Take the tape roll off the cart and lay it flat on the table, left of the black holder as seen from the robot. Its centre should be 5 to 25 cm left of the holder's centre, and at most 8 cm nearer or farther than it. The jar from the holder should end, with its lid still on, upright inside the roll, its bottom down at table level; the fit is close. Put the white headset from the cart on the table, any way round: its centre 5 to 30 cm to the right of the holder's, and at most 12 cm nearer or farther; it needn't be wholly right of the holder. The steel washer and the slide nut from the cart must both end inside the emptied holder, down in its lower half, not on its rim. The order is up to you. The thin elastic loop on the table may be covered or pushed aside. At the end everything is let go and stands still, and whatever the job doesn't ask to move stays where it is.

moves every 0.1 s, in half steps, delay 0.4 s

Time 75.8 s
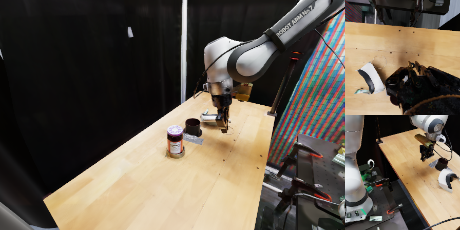C531 R556595372523597488449501414020e635465343

R427486573505496516490
R441488558504498513490
R438490560504498513490
R434492563504496513490
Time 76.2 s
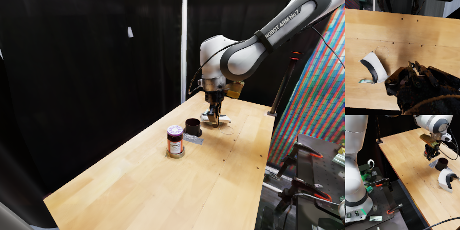C531 R549595381517598492449501414020e632467346

R427490573506496514490
R440490559505496512490
R442510556505496512490
R443530554505496512490
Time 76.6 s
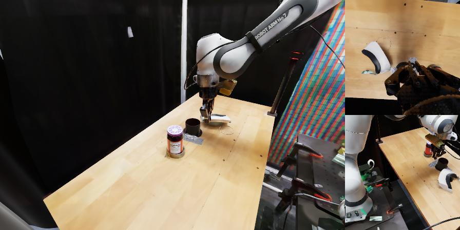C531 R541595390510599495449501414020e630470349

R444540552503496511490
R456552538502496510490
R467556526501496507490
R475550514
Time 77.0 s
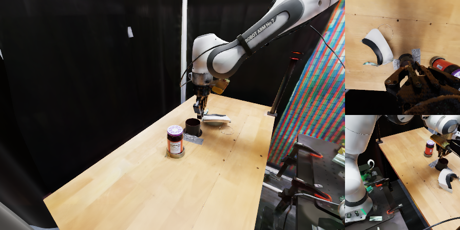C531 R534596398505600499449501414020e627475352

R479540510
R482528509
R482518509
R482512509
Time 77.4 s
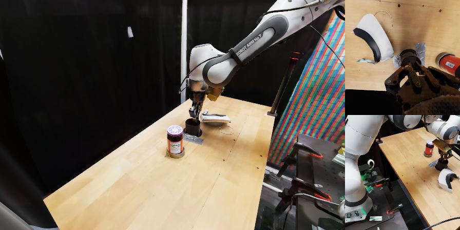C531 R530605403501600500449501414020e623480356

R483508507
R483506507
R483506507
R485506508
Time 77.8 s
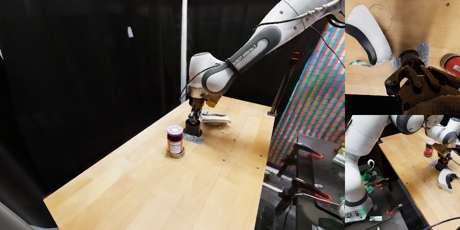C531 R530612403501600500449500414020e621484358

R485502508
R484498505
R484492505
R484490505501498503514
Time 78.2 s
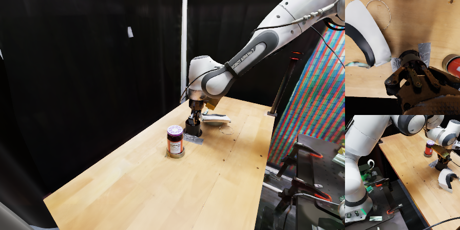C531 R530615403501600500450500414020e620485358

R484488505501498503506
R484488505501498503506
R487490504
R492494503
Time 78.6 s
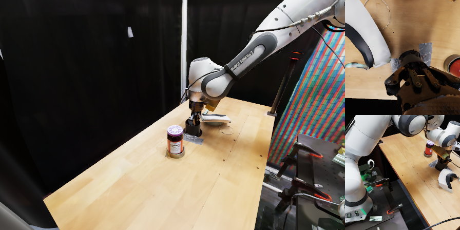C531 R530616403501600500450500414020e619486359

R496498500
hold
hold
hold
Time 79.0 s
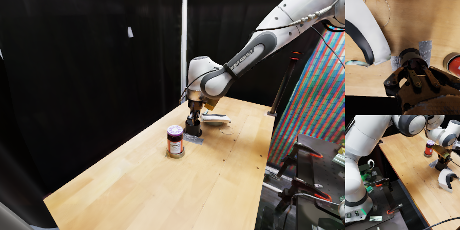C531 R528615404499600500450500413026e619486359

hold
R504498497
R504498497
R504498497
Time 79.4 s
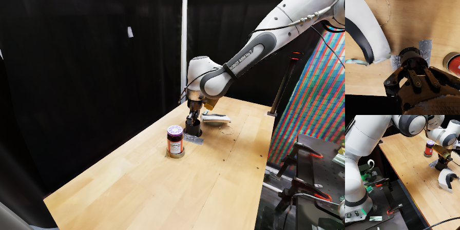C531 R528615405499600501450500413026e619487359

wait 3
R501458498
R501418498
R512382490499500497500
R524362479497498496500
R550392458496496495500
R572430443495494493500
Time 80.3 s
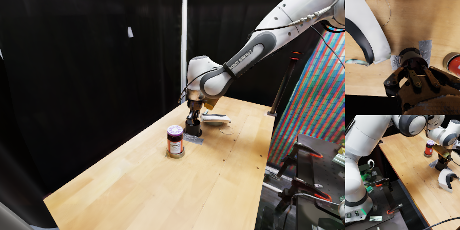C531 R528614405500600500450500413026e620486358

R592468430494494490500
R579490442493496492500
R582496441493496492500
R586498438493494492500
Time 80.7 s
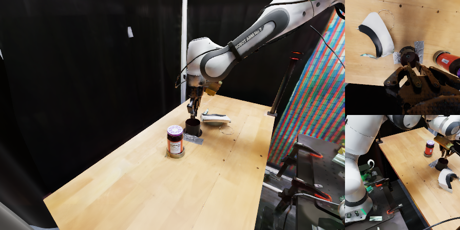C531 R529597403502600501452502412026e624479355

R594496431493494492500
R579494442494496495500
R583492439494496495500
R586490436495494493500
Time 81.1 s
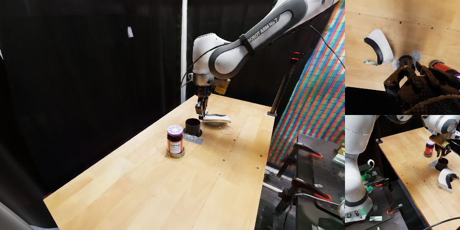C531 R538595396508600499455503411026e629472351

R594492431495494493500
R579492442496496495500
R582492441496496495500
R587492439496494494500
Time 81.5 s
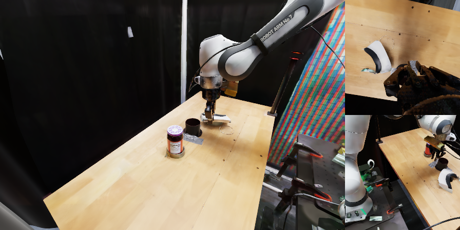C531 R547596388513599497459503409026e632468347

R593494433495494493500
R578492444496496494500
R581492443496496494500
R585492440496494494500
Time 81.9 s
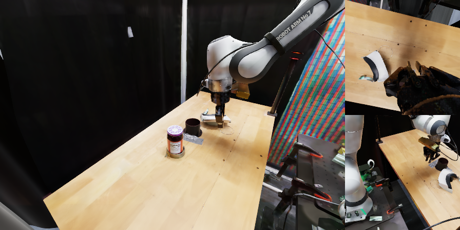C531 R557596380518598496462503407026e637464343

R593492433495494493500
R577492443496496494500
R579490442496496494500
R581492438496496494500
